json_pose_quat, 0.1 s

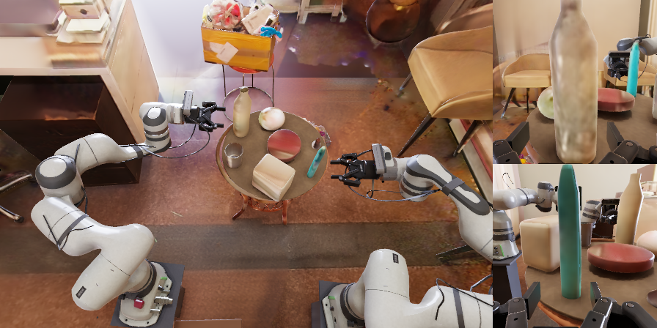R 455 -290 607, -1 99 -16, 100 1 0, 61. L 655 167 619, 6 -100 -4, -100 -6 0, 88. Camera -121 15 1568, 50 3 -86, 10 -99 2
{"right": {"position": [0.455, -0.290, 0.607], "rotation": [0.461, -0.537, -0.541, -0.455], "gripper": 0.061}, "left": {"position": [0.655, 0.167, 0.619], "rotation": [0.476, 0.524, -0.493, 0.506], "gripper": 0.088}}

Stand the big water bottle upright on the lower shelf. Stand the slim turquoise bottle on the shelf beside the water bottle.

{"right": {"position": [0.458, -0.259, 0.602], "rotation": [0.460, -0.538, -0.541, -0.455], "gripper": 0.062}, "left": {"position": [0.652, 0.134, 0.618], "rotation": [0.475, 0.525, -0.492, 0.507]}}
